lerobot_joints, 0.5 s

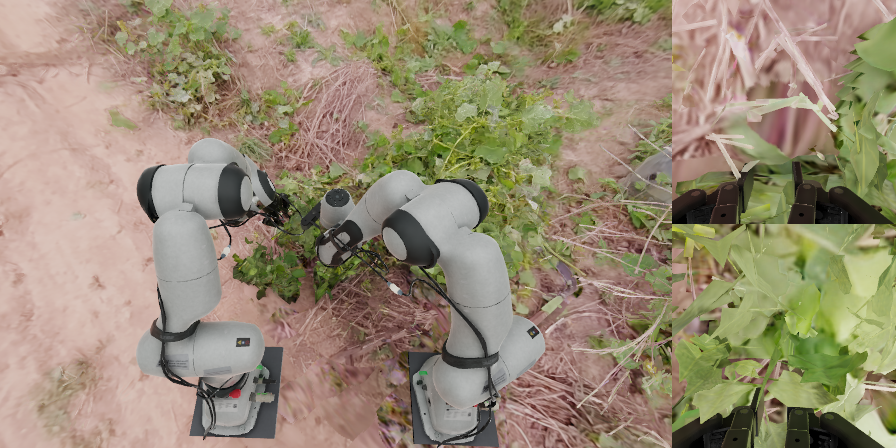R joints 31 38 5 -124 -7 165 -11, 451 53 69, 6 7 -100, 80 -60 1, 23. L joints 4 38 -7 -120 -34 153 -33, 552 225 69, -1 -33 -94, 89 -44 14, 37. Camera -151 31 1277, 50 0 -87, 3 -100 2
{"right_j1.pos": 31.4, "right_j2.pos": 37.6, "right_j3.pos": 5.1, "right_j4.pos": -123.6, "right_j5.pos": -7.4, "right_j6.pos": 165.4, "right_j7.pos": -11.1, "right_grip.pos": 26, "left_j1.pos": 3.9, "left_j2.pos": 38.0, "left_j3.pos": -7.4, "left_j4.pos": -119.8, "left_j5.pos": -34.3, "left_j6.pos": 152.6, "left_j7.pos": -32.8, "left_grip.pos": 41}

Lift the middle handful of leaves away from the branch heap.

{"right_j1.pos": 29.9, "right_j2.pos": 35.8, "right_j3.pos": 6.9, "right_j4.pos": -124.3, "right_j5.pos": -6.9, "right_j6.pos": 165.6, "right_j7.pos": -12.4, "right_grip.pos": 25, "left_j1.pos": 3.8, "left_j2.pos": 35.4, "left_j3.pos": -7.6, "left_j4.pos": -122.0, "left_j5.pos": -34.7, "left_j6.pos": 151.9, "left_j7.pos": -33.7, "left_grip.pos": 42}
